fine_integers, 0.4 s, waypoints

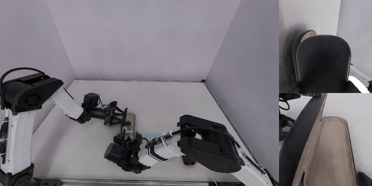R 243 62 12, 90 11 -43, 13 -99 0, 83. L 321 101 56, 2 -96 -27, 7 -27 96, 58. Camera -92 5 594, 76 0 -65, 2 -100 2
24252,6157,1196,-25940,-1606,-16378,8345,32108,10114,5632,18455,769,-308,5822

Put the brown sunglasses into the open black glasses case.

20594,5432,4628,-26077,-1579,-16206,8392,32647,10089,5786,18555,628,169,5259
